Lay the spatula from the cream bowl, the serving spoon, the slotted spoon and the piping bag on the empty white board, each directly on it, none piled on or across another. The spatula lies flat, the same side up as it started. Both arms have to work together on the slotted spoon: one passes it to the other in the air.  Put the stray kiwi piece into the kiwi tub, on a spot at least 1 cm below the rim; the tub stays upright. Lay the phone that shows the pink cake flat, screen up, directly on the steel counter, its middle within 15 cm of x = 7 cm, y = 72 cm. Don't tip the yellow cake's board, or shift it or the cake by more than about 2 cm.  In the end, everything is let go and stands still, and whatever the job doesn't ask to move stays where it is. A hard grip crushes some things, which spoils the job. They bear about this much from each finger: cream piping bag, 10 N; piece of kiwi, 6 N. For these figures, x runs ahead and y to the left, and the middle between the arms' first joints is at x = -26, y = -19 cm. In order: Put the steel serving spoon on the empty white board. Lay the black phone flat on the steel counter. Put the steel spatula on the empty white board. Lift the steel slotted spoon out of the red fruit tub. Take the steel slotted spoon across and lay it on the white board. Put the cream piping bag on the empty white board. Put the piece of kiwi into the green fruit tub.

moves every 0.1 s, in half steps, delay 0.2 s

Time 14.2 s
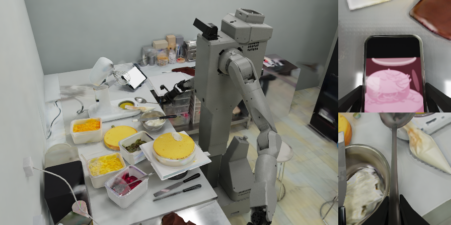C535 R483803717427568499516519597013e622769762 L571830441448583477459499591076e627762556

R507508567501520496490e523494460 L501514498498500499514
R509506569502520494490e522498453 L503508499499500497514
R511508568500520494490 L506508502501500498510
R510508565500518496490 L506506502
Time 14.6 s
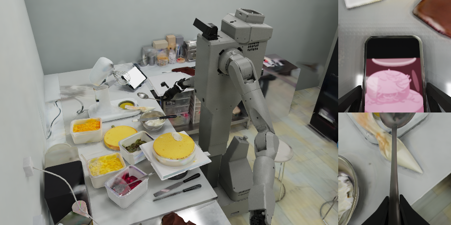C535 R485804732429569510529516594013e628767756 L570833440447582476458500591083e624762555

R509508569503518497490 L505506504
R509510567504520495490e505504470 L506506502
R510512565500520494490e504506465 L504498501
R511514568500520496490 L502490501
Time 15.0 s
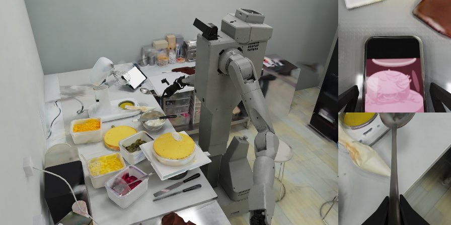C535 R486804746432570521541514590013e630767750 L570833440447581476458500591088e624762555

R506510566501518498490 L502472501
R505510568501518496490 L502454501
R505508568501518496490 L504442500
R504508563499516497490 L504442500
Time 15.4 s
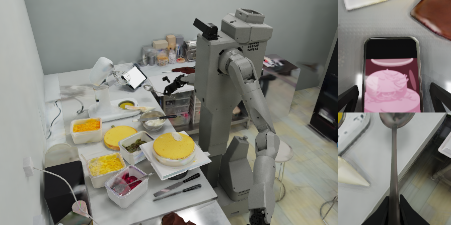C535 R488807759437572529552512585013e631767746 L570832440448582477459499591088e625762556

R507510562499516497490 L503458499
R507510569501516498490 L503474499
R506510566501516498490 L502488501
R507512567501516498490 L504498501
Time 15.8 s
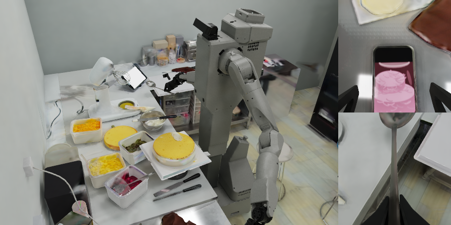C535 R490807775443573538563509577013e629769744 L570820440448582476459500591088e630761556

R506510564501516498490
R506510566499516497490e477518492
R507510567499516497490
R506510566501516498490
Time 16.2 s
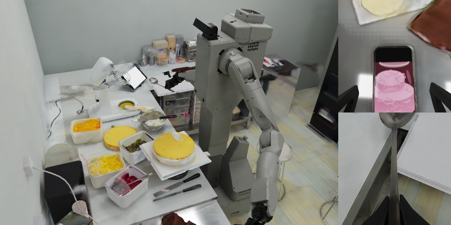C535 R491809787448573544571508570013e627771744 L571820440448582476459500591088e631761556

R506514564501514498490
R507512567500514500490
R507512567500512500490
R505508568502512501490
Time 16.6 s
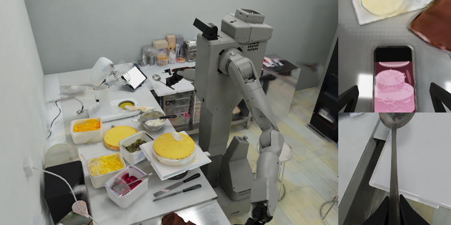C535 R494811803455574551579506561013e622774744 L571820440448582476459500591088e631761556

R505508568502514501490
R502510569500514500490
R503512567500514500490
R502512569500512500490
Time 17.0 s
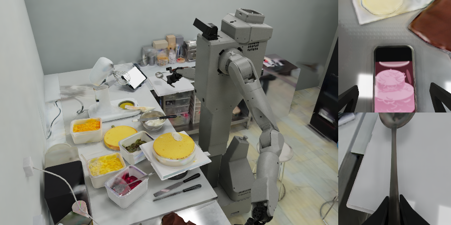C535 R496812817460573555584506553013e619776747 L571820440448582476459500591088e631760556

R505516568500512500490
R504518570502514501490e464518510
R502530558502512501490e466518507
R497540548500508500490
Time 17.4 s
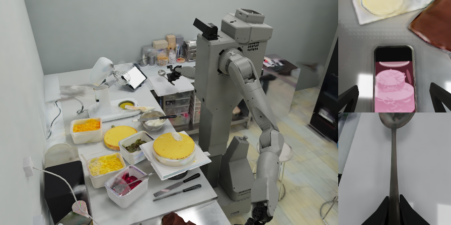C535 R498815831466573559589505545013e614778750 L571820440448582476459500591088e631760556

R493550525
R493552512
R497542503e486510491
R494534498e488510487
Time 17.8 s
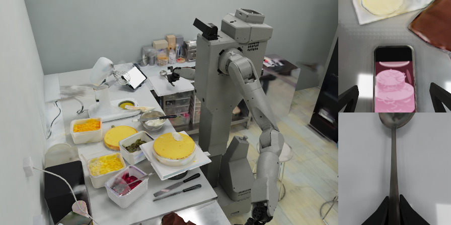C535 R499822839469572562591504541013e610780752 L571819440448582476459500591088e631760556

R494518498499502502522
R498508499499502502522
R500504500498500499517
R501506498
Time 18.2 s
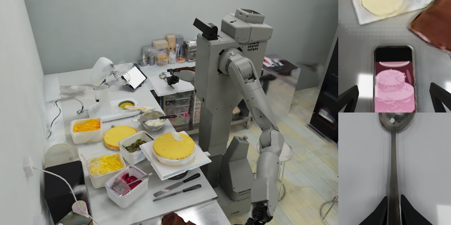C535 R498828840469572562591504541023e608781751 L571819440448582476459500591088e631760556

R501504498
R501504498
hold
R500496500502500501500
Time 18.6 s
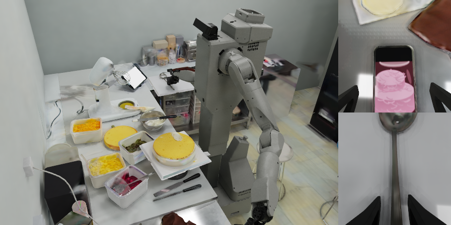C535 R498828840469572562591504541033e608781751 L571819440448582476459500591088e631760556

R499488497
R502472494508500503500
R502460494511500504500
R504466495509500503500
R510478497506500502500
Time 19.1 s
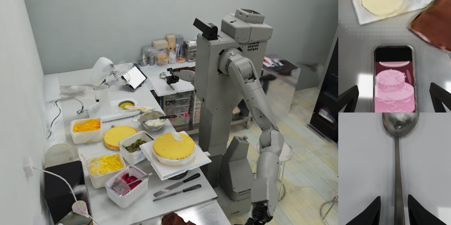C535 R497824839467569564591505541033e609781750 L571819440448582476459500591088e631760556

R508480496506500502500
R508480496506500500500
R505482498506500500500
R503486497
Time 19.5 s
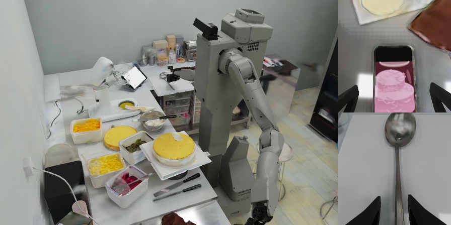C535 R498819839466565567591505541033e611780749 L571819440448582476459500591088e631760556

R505490498
R507490498504502501500
R507488498
R507492498
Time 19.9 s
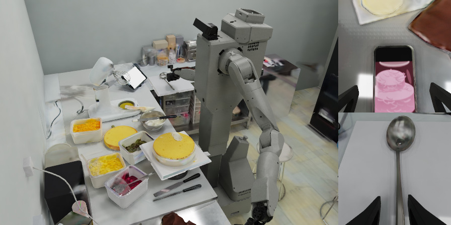C535 R498816838465563569591505541033e612780748 L571819440448582476459500591088e631760556

R504496500
R504500500
R504500500
R504500500
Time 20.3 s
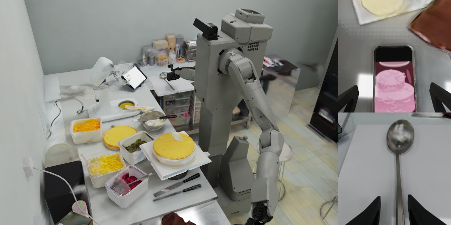C535 R498814838465562570591505541033e612780748 L571819440448582476459500591088e631760556

hold
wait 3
R500500489500496500500 L492496510502502501500
R499498478 L486492516504504501500
R499500455496492499500 L473484533506508502500
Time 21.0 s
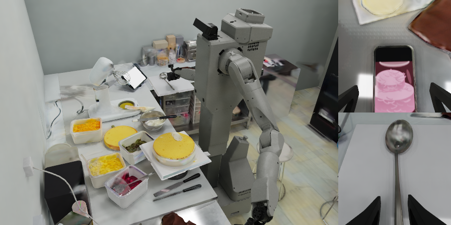C535 R498814838465562570591505541033e613779748 L571819440448582477459500591088e631760556

R497500437494488498500 L462480546509510503500
R496498428494484498500 L457478552509512505500
R498498429494486498500 L457480552509510505500
R501498432495486496500 L458484555509510503500
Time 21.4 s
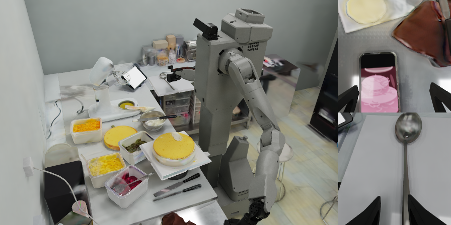C535 R498814828462564566588505547033e616778745 L565815446445582483464495593088e633760557

R498498431495486496500 L457486554509510503500
R498498431495486496500 L455484552508508503500
R499496434494486498500 L453482553508508503500
R500498432494486498500 L452484555508508503500
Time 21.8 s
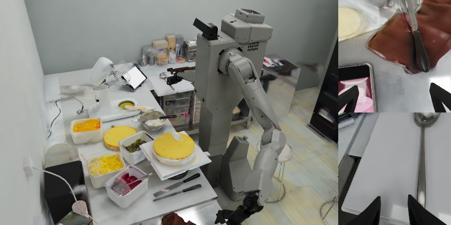C535 R497814815457568560584504554033e621775742 L557810455442581491470489595088e634761558

R499498434494486498500 L453486553508508503500
R498500431495486496500 L453486553508506503500
R497498433495486496500 L451486552506506502500
R496500430494486498500 L449484552505504504493
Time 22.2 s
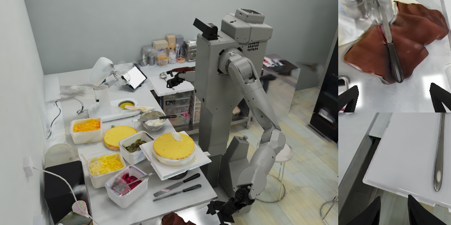C535 R497813800453571552577505563033e626772739 L547805466440580499475483595088e634762560

R497500433494486498500e519482511 L449484552505504504493
R498502431495484496505e519482518 L447484551503504503491e497508508
R498500435495484496505 L445484550502504501495e496506505
R494498436497484497505 L449484547502502501493
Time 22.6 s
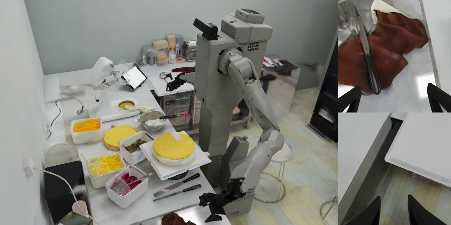C535 R496814784450575544571506570034e629770738 L538802475439579503478479595081e634764562

R494498436497486497500 L448482543501500503495
R493502431495484496500 L445484546499500502492
R494500434494484498500e504492523 L443488550500500500495
R494502434494484498500e504492529 L442488547500498500493
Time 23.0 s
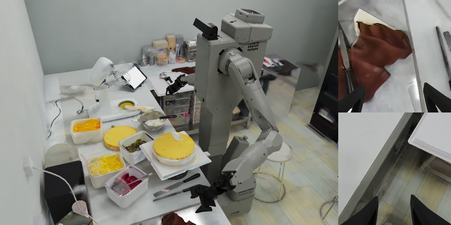C535 R495814770448577535563507577039e631768739 L527798484439579505479478595071e632765562

R496502437497484497500 L446484544500498500495
R494500436497484497505 L449482539493498495492e541416434
R493500431495484496505 L444480543493498495495e521428442
R494496434494482498500 L439482550495498496493e502446454
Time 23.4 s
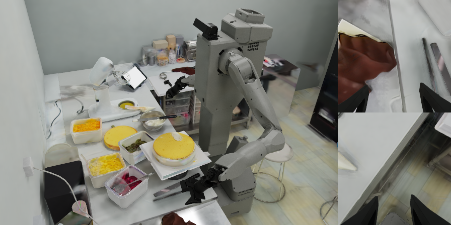C535 R495815756446580526554509584040e632766742 L517796493438578504477477595062e635761558

R496494435496482499500e495498530 L443482545494498498495
R497492433496480499500e495498537 L444482537492496499493
R501490434496480499500 L439482537492494499495e474482473
R504488436494480498500 L437482543494494498493e468480471
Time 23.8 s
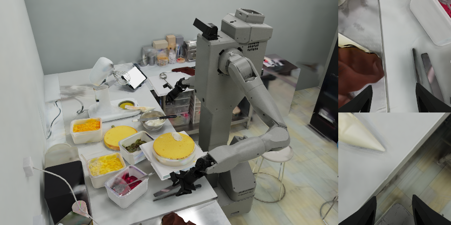C535 R494815742445582516544511589043e632766744 L505794501440580498473482595053e635751550

R506488432494478498505 L437476532492494499495
R507484434494478498506e493496538 L434472529491494501492
R509482435494476500500e491496541 L433476537491494501495e451498482
R512478438494476500500 L435484544494496498493e449496481
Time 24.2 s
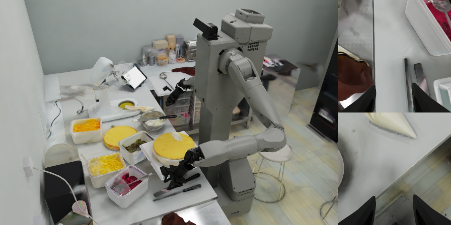C535 R496813728446584505531514594046e631766748 L494792509443581491468487594043e629750546

R516476440494476500500 L437480539494496498495
R518474439494474500500 L434476529492494499492
R518472439494474500500e484496550 L428472533493494502495e436504489
R519474443494474500500e478498554 L431482543496498499493e433496486
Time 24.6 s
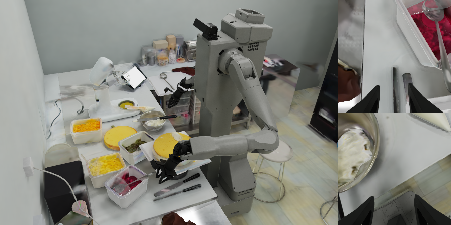C535 R499808714446584492515519597048e630765755 L483791517446583485464493593034e619751544

R518474440494472500500 L432482539495498496495
R516480438494472500500 L431480532493498495500
R514486433492474499500 L423482540495500496500e421490488
R502500454494482500500e450516548 L427490543496506492500e420472479
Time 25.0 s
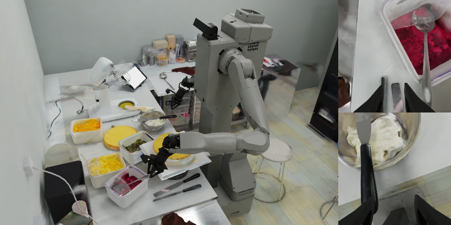C535 R504804702450584479497522597048e627765763 L472790524450584480461499592026e607752542

R493510474496490500500e448514553 L429494538493508489500e413460475
R489512494 L429506531494518483500e404432460
R493508502 L431512530495524479500e399404450
R497500497e481502523 L442510519495522479500e408396449
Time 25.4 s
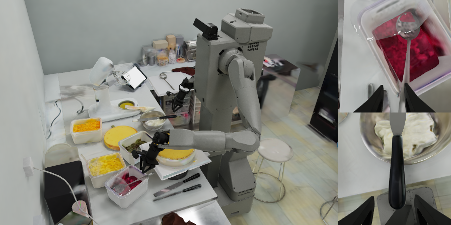C535 R505803694454583470486527595048e620767770 L462792533454587481465502594026e595749540

Re476500530 L450518509493522478500e412400455
L454524504492520480500e418408461
R493500502 L460526500494518483500e424418470
L463526495493516485500e431426474
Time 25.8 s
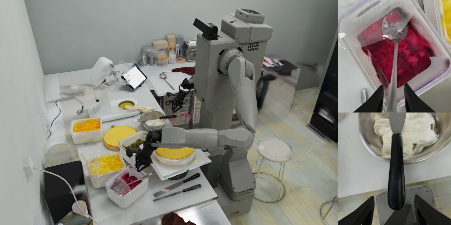C535 R505804693454584470486527595048e617767774 L456795537458590484473504596026e587743537

Re478500526 L469520491494512487500e439434480
Re474498531 L473512488495510492500e451442482
L477506487496506494500e461450486
L480500486e470460489
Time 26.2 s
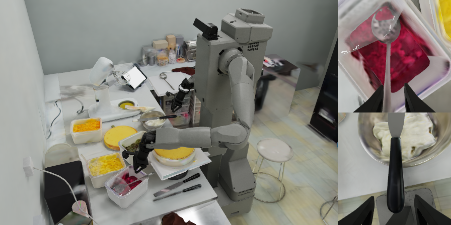C535 R505804693454583469486527595048e616767775 L453800539464592486481507598026e579735534

L481498487
L486496493
Re485498518 L492498499
Re486498516 L497502503e493486495
